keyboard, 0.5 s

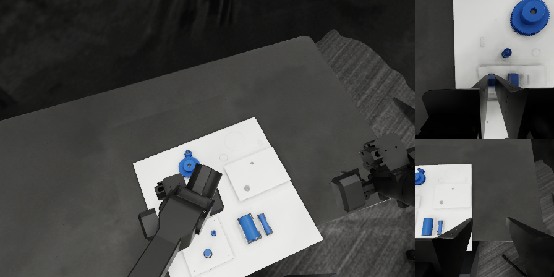R 298 581 198, -19 84 50, 94 0 35, 50. L -82 737 153, -22 93 28, 92 11 38, 7. Camera 789, -1 90 43, 100 1 0

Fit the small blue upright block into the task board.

L> f5 x7
